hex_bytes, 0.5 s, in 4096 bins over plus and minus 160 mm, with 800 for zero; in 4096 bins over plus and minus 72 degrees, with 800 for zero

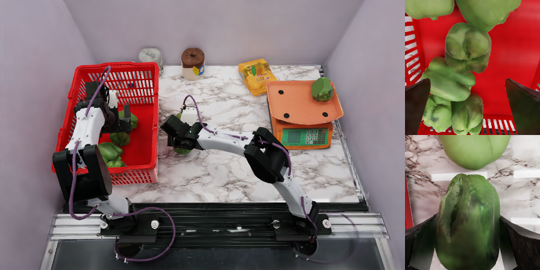R -82 914 489, -14 76 63, 99 16 2, 76. L -340 839 485, -8 92 39, 99 3 12, 100. Camera 959, 0 87 49, 100 0 0

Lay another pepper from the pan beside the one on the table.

7FC7F7803800800800AA4800800800800800800074
